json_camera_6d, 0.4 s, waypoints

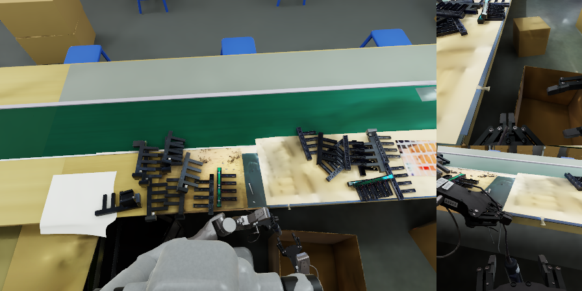R 306 416 1117, -23 -67 71, 96 -26 6, 63. L 267 337 1145, 92 2 40, 19 86 -48, 2. Camera 1203, -2 -48 -87
{"right": {"position": [0.306, 0.416, 1.117], "rotation": [-0.144, -0.693, -0.706, 0.963, -0.264, 0.062], "gripper": 0.063}, "left": {"position": [0.267, 0.337, 1.145], "rotation": [0.351, -0.512, -0.784, 0.185, 0.858, -0.478], "gripper": 0.002}}

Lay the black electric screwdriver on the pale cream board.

{"right": {"position": [0.325, 0.428, 1.175], "rotation": [-0.052, -0.692, -0.720, 0.989, -0.134, 0.058], "gripper": 0.070}, "left": {"position": [0.296, 0.270, 1.060], "rotation": [0.345, -0.500, -0.794, 0.168, 0.865, -0.472], "gripper": 0.000}}
